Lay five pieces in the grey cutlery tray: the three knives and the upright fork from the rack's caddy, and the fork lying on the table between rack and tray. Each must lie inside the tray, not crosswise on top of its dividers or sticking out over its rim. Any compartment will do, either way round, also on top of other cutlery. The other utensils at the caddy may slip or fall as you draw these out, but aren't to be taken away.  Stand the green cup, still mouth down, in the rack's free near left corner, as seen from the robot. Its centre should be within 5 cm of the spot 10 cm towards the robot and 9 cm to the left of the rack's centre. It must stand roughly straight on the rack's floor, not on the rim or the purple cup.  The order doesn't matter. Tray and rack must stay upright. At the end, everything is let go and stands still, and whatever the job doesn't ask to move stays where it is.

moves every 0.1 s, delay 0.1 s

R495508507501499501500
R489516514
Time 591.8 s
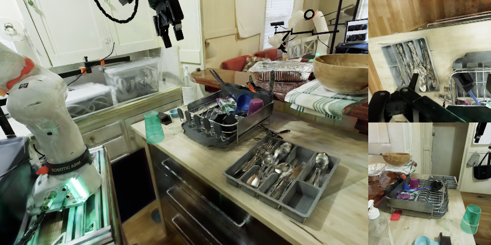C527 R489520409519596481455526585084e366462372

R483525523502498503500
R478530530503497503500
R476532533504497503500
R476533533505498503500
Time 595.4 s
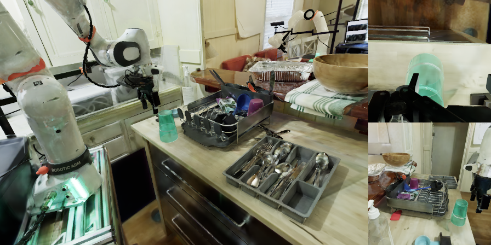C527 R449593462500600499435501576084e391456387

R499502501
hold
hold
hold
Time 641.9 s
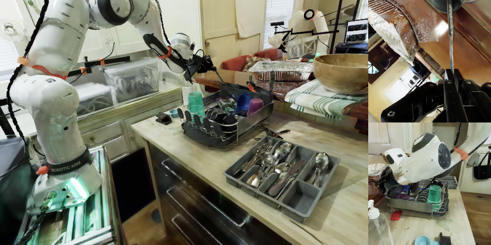C527 R533561547582545535443567547002e432485433

R480426506499503499497
R487449498498504499497
R495470493498504499497
R501489488498504499497
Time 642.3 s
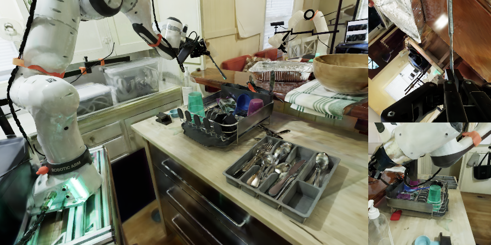C527 R527543551582545537442567547002e428479429

R505498487498504499497
R506498488498505499497
R507495489499505499497
R505494492499504499497
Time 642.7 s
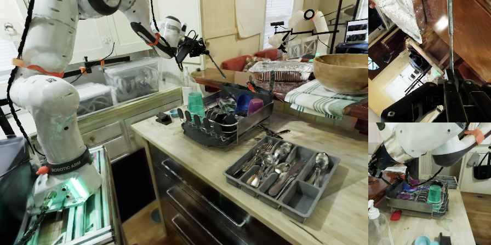C527 R528544549583545534444568547002e427478429

R502494495
R500496497
R499498499
hold
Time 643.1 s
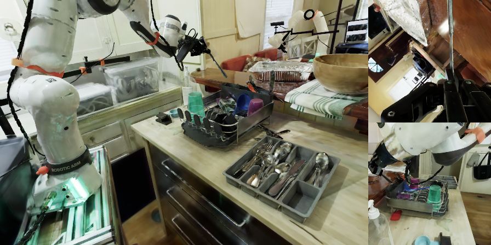C527 R529542548584545532445568548002e427478428

hold
hold
hold
hold
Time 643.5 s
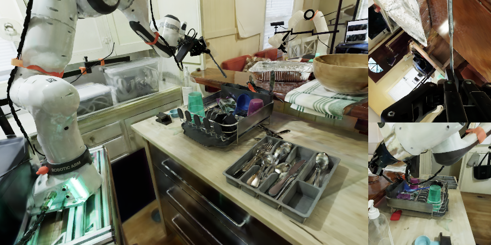C527 R528543548584545532445568548002e427477428

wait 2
R504501491500500501497
R507502481500501503497
R511503468499503505497
R514504459499503506497
R515504453498503507497
R514504451499502508497
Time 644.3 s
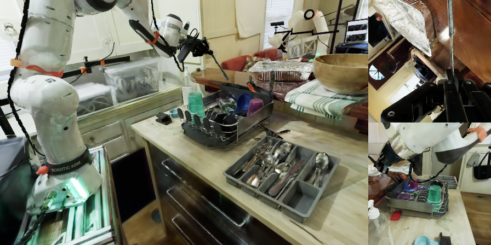C527 R533544538583549526445567550002e427475424

R512504452499502508497
R511504453499501508497
R510504454499501508497
R510504455499501508497
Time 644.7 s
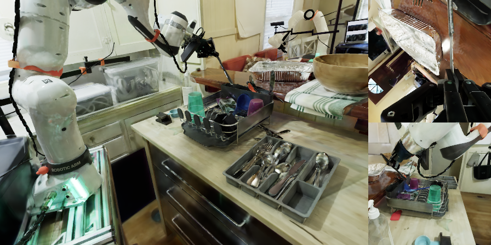C527 R538546523581555521443564550002e427471418

R510504455499502508497
R511504455500502508497
R511503456500502507497
R511503456500501507497
